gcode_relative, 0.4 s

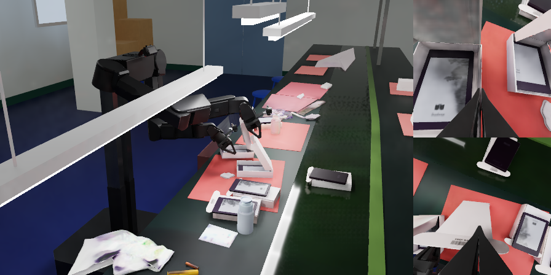R 625 38 200, 42 19 -88, 38 -92 -2, 0. L 469 165 48, 68 19 -71, 40 -90 15, 3. Camera 1007 -1658 821, -33 88 -34, 94 35 0

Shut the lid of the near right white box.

T1 G91 G1 X-31.4 Y-3.8 Z-32.0 A0.5 B-1.3 C3.2 S0.0
T2 G91 G1 X-0.8 Y-4.2 Z-11.9 A4.0 B1.8 C0.4 S0.0
